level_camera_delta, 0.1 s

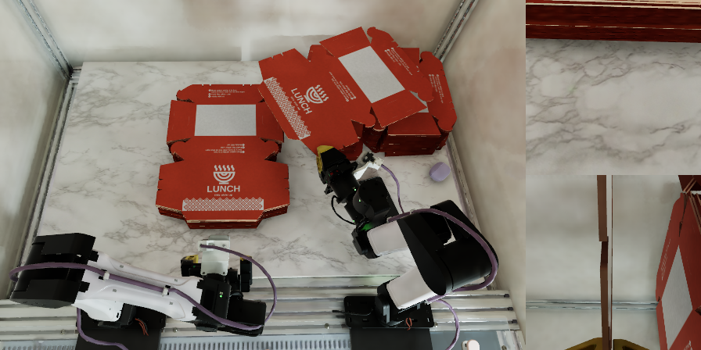R 151 795 479, -46 -2 89, -1 100 2, 1. L -84 863 235, 0 67 74, 100 0 0, 93. Camera 967, 1 89 46, 100 -2 0

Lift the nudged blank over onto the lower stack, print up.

R480501468500470498499 L500500500500500500500
